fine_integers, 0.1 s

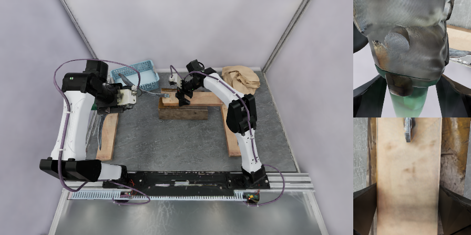R 431 21 118, 3 71 -70, 100 -4 1, 81. L 282 331 288, 36 1 -93, -93 -9 -36, 67. Camera -113 13 855, 49 3 -87, 1 -100 -3
43100,2147,11757,-17983,-17289,-7546,8061,28157,33107,28836,-21138,19296,-3906,6675

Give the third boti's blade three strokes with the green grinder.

42431,1958,11271,-17753,-17591,-7190,3953,27356,30423,27658,-21040,18777,-4440,2803
